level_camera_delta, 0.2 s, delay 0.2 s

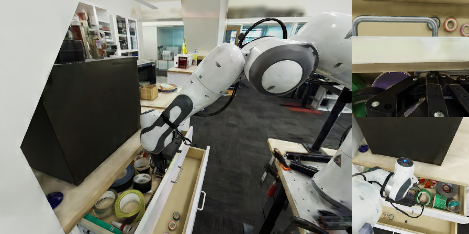R -48 591 500, 18 97 -16, -34 -9 -93, 0. Camera 469, 1 45 89, 100 -3 0

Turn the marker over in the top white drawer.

R493506502501500503500
